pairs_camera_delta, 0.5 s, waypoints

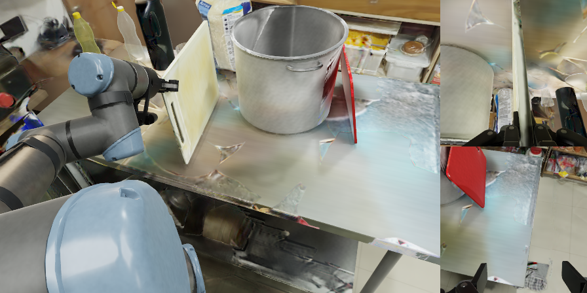R 517 -71 493, 17 26 95, 98 7 -20, 88. L -141 -158 827, 27 -11 96, -96 -10 26, 13. Camera 773, -9 -69 -72

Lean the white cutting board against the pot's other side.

L: position x=+88 y=-42 z=+35 rotation rx=+1.8 ry=-8.6 rz=+3.6 grip=-13
